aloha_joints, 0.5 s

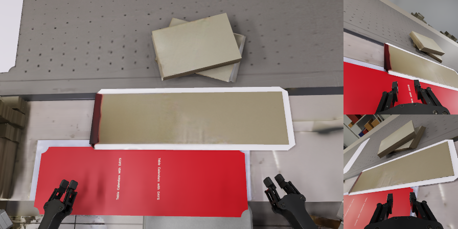R joints -66 -6 16 -129 28 8 43, 233 -182 109, 87 43 -23, 25 -80 -54, 31. L joints 63 -7 -37 -125 -46 15 -49, 220 314 106, 94 -25 -22, -8 -81 58, 31. Camera 154 -3 864, 31 8 -95, 2 -100 -8
[1.102, -0.122, -0.652, -2.174, -0.798, 0.269, -0.857, 0.43, -1.153, -0.104, 0.279, -2.246, 0.497, 0.135, 0.748, 0.43]

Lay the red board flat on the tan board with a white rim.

[1.206, -0.043, -0.527, -1.826, -1.257, 0.367, -1.094, 0.43, -1.227, 0.022, 0.091, -1.909, 0.935, 0.157, 0.999, 0.42]
